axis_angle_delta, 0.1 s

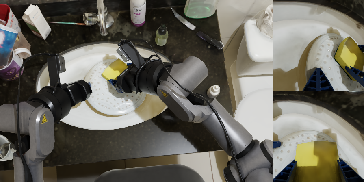R 464 0 -17, 39 55 -74, 65 -74 -20, 67. L 434 97 -15, 51 -42 -75, 3 -87 50, 0. Camera 122 -19 990, 27 -3 -96, -9 -100 0

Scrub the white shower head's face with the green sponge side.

right position: -4.6 0.8 0.0; rotation: -0.22 0.85 0.48 1.2; gripper: 2.6
left position: -0.6 0.2 -0.8; rotation: 0.30 0.95 0.03 1.4
